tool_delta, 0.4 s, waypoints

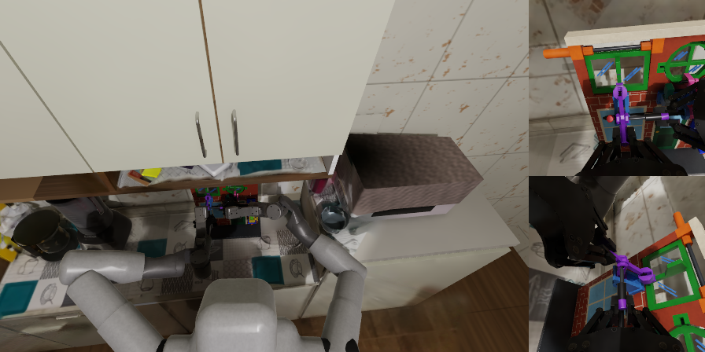R -159 950 610, -89 36 28, -5 -67 74, 9. L -211 940 575, -8 31 95, 100 2 8, 9. Camera 1231, 2 77 63, 100 -2 0

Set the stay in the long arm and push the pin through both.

R501500502500500500491 L500500500500500500491
